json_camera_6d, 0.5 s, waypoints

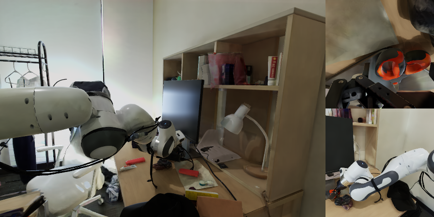R 78 316 1031, 19 70 69, -94 -7 33, 88. Camera 483, 2 -99 -15
{"arm": {"position": [0.078, 0.316, 1.031], "rotation": [-0.280, 0.711, -0.645, -0.940, -0.068, 0.334], "gripper": 0.088}}

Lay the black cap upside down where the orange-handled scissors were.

{"arm": {"position": [0.070, 0.285, 1.003], "rotation": [-0.290, 0.710, -0.642, -0.936, -0.070, 0.345], "gripper": 0.088}}
